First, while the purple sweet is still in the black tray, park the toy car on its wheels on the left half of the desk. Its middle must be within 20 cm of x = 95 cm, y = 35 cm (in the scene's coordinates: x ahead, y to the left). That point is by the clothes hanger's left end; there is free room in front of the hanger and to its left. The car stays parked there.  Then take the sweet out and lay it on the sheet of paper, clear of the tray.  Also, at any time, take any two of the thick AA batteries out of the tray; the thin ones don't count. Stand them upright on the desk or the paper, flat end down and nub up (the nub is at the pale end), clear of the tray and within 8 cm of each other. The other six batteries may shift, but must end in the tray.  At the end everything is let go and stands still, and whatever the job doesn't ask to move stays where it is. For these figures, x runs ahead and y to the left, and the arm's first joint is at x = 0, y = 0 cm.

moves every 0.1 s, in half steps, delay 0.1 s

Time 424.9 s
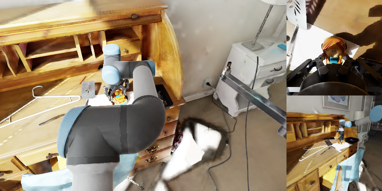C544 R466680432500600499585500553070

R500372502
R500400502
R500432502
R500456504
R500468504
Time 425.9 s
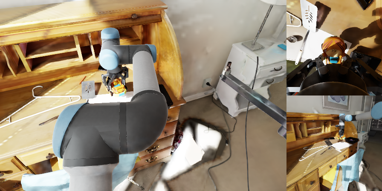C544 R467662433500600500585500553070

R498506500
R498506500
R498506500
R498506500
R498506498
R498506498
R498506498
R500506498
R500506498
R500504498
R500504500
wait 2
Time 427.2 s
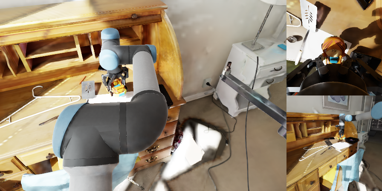C544 R467663433500600500585500553070

hold
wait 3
R478500496500494500490
R421506483500476500490
R335514461500450500490
R238522430500420500490
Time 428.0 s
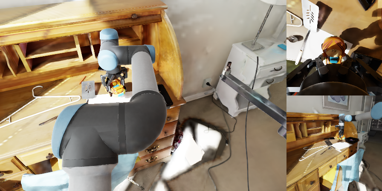C544 R464663432500600499583500556070

R268520437500430500490
R203526402500410500490
R274520420500430500490
R212528378500410500490
R278522402500430500490
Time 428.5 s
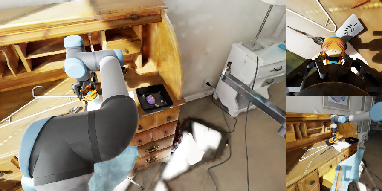C544 R427667421501600499555500583070

R219528355500408500490
R284522385500430500490
R235528339500410500490
R297520370500430500490
R264526332500416500490
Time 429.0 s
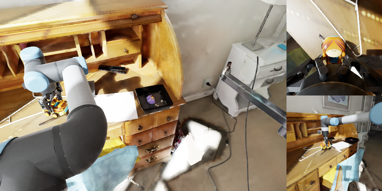C544 R389670403501600499516501599070

R324520367500436502490
R305522341500428502490
R313522338500430502490
R341520355500438500490
R386514392502454500490
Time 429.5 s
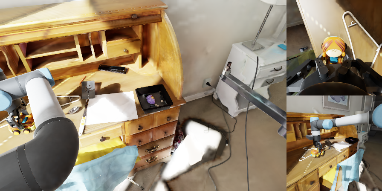C544 R360674380501600499479501598070

R429508431502472500490
R462504463502486500490
R482504482500494500490
R493502491
R496502496
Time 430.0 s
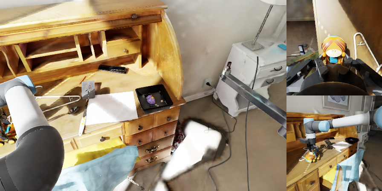C544 R348675369501600500464500593070

hold
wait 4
R502512502
R502524502
R502530502
R502534502
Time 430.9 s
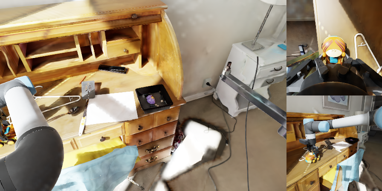C544 R348676369501600500464501593070

R502536500
R502530500
R502526500
R502520500
R502514500
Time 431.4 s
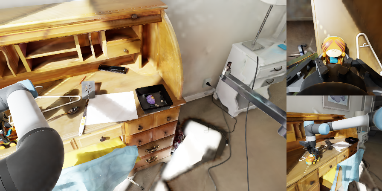C544 R348680369501600500464501593070

R502510500500500500515
R502506500500500500515
R502506500500500500515
R502504500500500500515
R502502500500500500512
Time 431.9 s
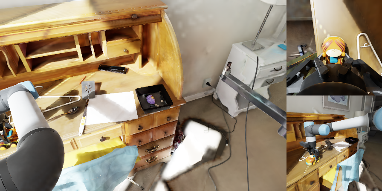C544 R348681369501600500464501593079

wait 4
R500496502
R500496502
R500496502
R500472502
R500448502
R508416501
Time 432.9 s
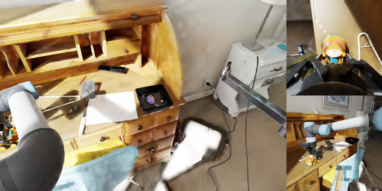C544 R348681369501600499464501593085

R514388502
R534378502
R552374502
R546402501
R536434500
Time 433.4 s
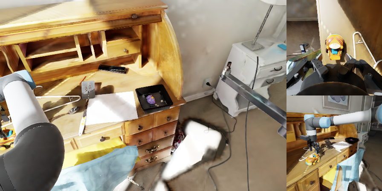C544 R351667369501600499464501593085

R522460499
R512480499
R506488499
R502494498
R502496500
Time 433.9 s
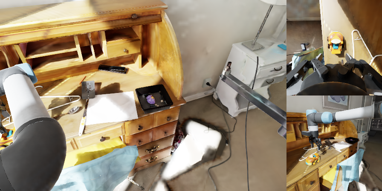C544 R355661369501600500464501593085

hold
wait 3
R514502516500506500500
R561504563500522500500
R634506628500546500500
R725510699500576500500
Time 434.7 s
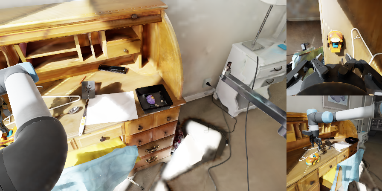C544 R358660372501600500467501594085

R701510674500568500500
R658510633500552500500
R717514658500568500500
R672514618500554500500
R773518668500582500500
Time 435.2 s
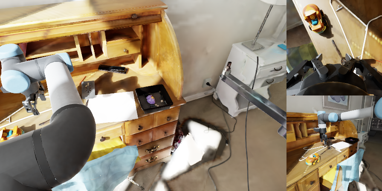C544 R385661396501600500498500600085

R724516632500566500500
R674512598500552500500
R756516624500572500500
R703514594500558500500
R812518622500586500500
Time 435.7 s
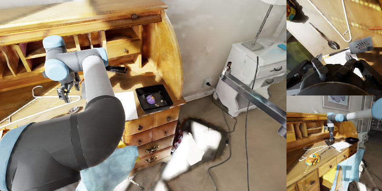C544 R418662415500600499531500595085

R753516593500568500500
R694514567500552500500
R759516572500568500500
R701514551500554500500
R785516559500574500500
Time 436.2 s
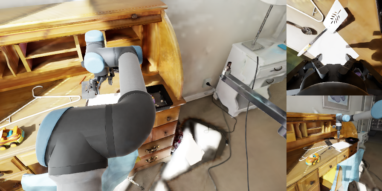C544 R455663429500600500562500579085

R726514544500560500500
R769516539500570500500
R702514525498552500500
R709516518498554500500
R674516510498544500500
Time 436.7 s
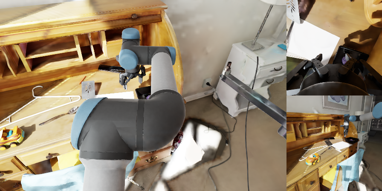C544 R491664436500600500584500554085

R628514507498532500500
R584512504500522500500
R546512501500512500500
R522512501500506500500
R510510501
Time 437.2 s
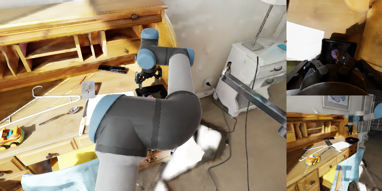C544 R509665437500600499591500540085

R504508500
R502508500
R500508500
R498506500
R498506500
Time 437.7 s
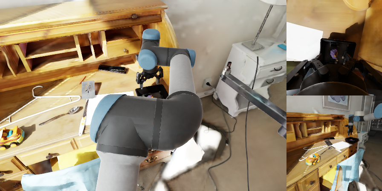C544 R510665437500600500592500539085

hold
hold
hold
hold
hold
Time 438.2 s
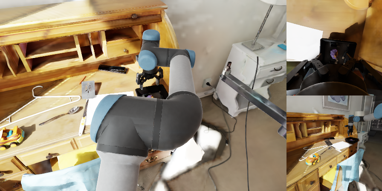C544 R510666437500600499592500539085

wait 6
R503508494500502500477
R506516487500504500477
R508526481500506500477
R510528479500506500490
R514530481500506500492
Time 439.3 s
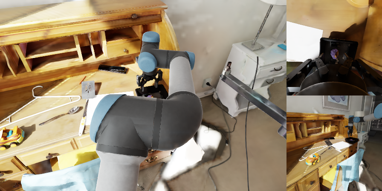C544 R510668436500600499592501539066

R514532483500506500500
R516536484502506500500
R514538485502506500500
R514538485502506500500
R514532487502506500500
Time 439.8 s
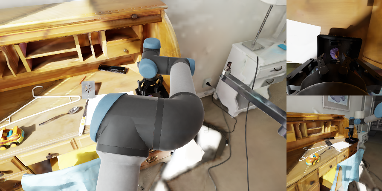C544 R511675433500600499593501536061

R511534491
R511534493
R508538497
R508532499
R506534499
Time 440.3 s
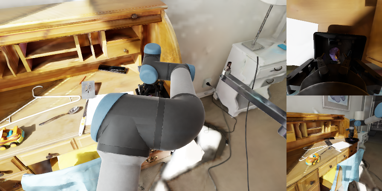C544 R512680432500600499594501535061

R506534499
R506530499
R506526499
R506520499
R506514499
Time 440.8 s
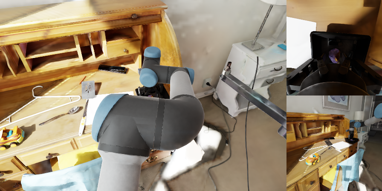C544 R512684432500600500594500535061

R506510499500502500460
R506508499500502500460
R506506499500502500460
R504504498
R502502498498500500460
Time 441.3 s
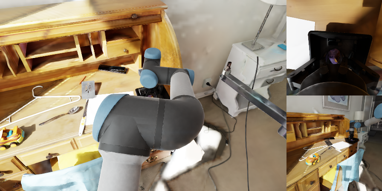C544 R512685432500600500594500534043

R500498498498500500461
R500498498498500500461
R500498498498500500461
hold
hold
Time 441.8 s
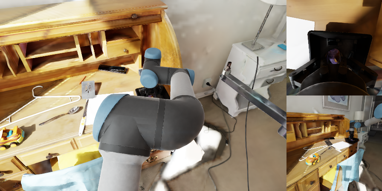C544 R512685432500600499594501534039

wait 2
R500476500
R500452500
R496422498
R492392499
R483374494
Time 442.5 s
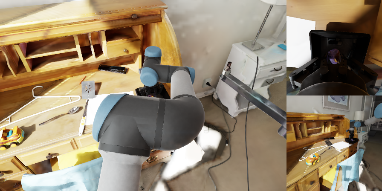C544 R512682431500600498594501534039

R473364491
R475390493
R478418496
R484446498
R490464501
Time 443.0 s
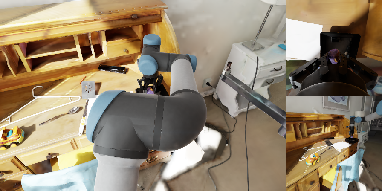C544 R510668430500600498594501534039

R492474503
R494480503
R496488504
R498494502
hold
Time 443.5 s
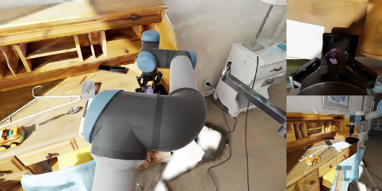C544 R509664430500600499594501534039

R500504500
R502506500
R502506500
R502506500
R502506498
R502506498
R502506498
R500506498
R500506498
R500506498
R502504498
R502504500
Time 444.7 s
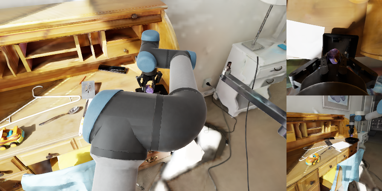C544 R509663430500600499594500534039

hold
hold
hold
hold
hold
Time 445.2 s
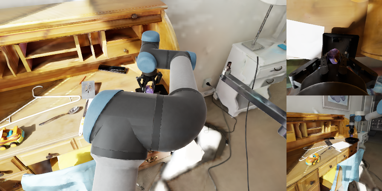C544 R509664430500600499594501534039

R500496500
R456506501
R347530497
R210562481
R228560481
R281548479
R223564454
R287550459
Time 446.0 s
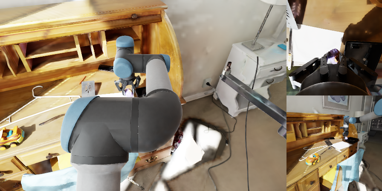C544 R479670428500600499594500534039

R228566435
R289552444
R303548441
R362534454
R409524467
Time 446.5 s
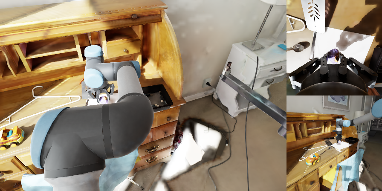C544 R446678421500600499594500534039

R446516480
R471510487
R483508492
R491504495
R496502498
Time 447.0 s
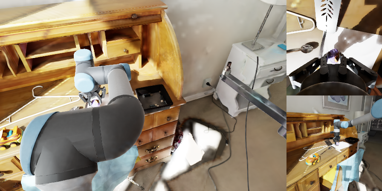C544 R438680418500600499594500534039

hold
hold
R504500500
R504500500
R504500500
R504498502
R504498502
R504496502
R502498502
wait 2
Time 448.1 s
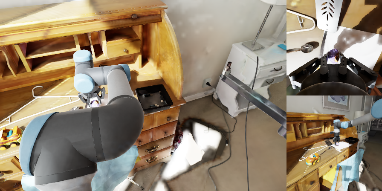C544 R437681418500600499594501534039

hold
R500510502
R500522500
R500524500
R500530500
R500532498
R500530498
R500528498
R500522498
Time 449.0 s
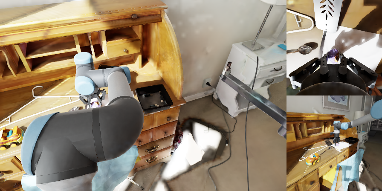C544 R437684418500600499594500534039

R500518498
R500514496500500500523
R500510496500500500523
R500508496500500500523
R500506498500500500523
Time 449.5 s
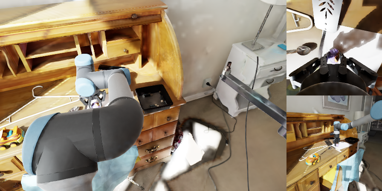C544 R437686418500600499594500534042

R500502498500500500517
hold
hold
hold
hold
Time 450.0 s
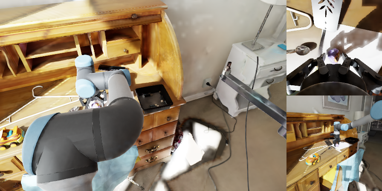C544 R437687418500600499594500534062

R500496502
R500496502
R500496502
R500496502
R500470502
R500446502
R508412503
R515384506
R531370510
R545362513
R553380514500500500460
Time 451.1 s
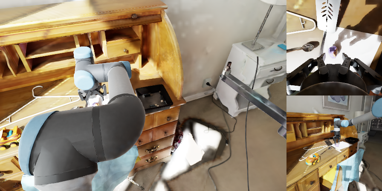C544 R439675418500600499594501534062

R555400514500500500460
R543430511500500500460
R529454507
R515472506502500500475
R508482503502500500490
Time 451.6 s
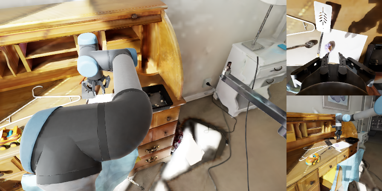C544 R446662420500600498594501534027

R504488502
R500494500
hold
R496504500
R496506500
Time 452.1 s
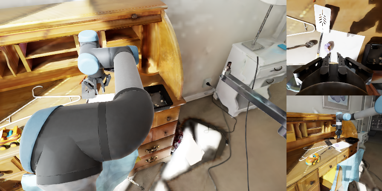C544 R447659420500600499594500534022

R496508500
R498508498
R498508498
R498508498
R498506498
R498504498
R498504500
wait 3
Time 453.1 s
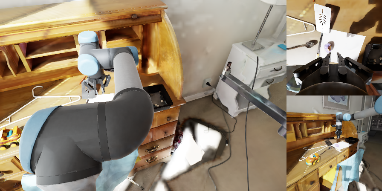C544 R446660420500600499594500534022

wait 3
R506498503
R519504510504500500500
R540512523510502501500
R568522536518504500500
R599528546524508501500
R629530553532510500500
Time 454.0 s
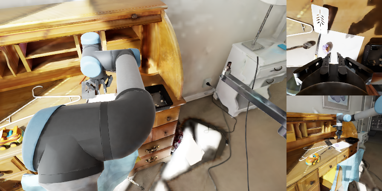C544 R450662423500600502594500533022

R655532556536512500500
R675530552540512499500
R692528544545514495500
R706522532547514493500
R714516516549516492500
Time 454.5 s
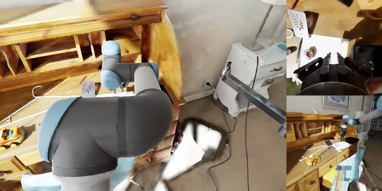C544 R472668431501598520596494527022

R713510500550516490500
R709502486548516487500
R699496470546516487500
R684488461542516487500
R664484452538514486500
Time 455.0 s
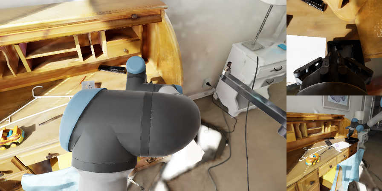C544 R502671431508590543597483517022

R641480450534512488500
R614480455527510489500
R583482463521508492500
R555484474513506493500
R534486484508504497500
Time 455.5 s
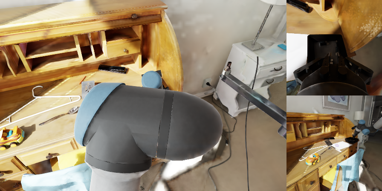C544 R521670425516581556597476508022

R519488490
R513490495
R508490497
R506492499
R506492499
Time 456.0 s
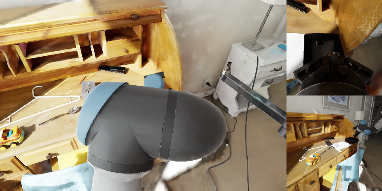C544 R524670423517580558597475506022

R504494498
R502496498
hold
hold
hold
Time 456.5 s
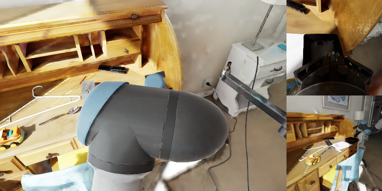C544 R525668423518579558597474506022

hold
R503528527
R512580568
R516608588
R513600578
R510576555
R505548531
R500528516
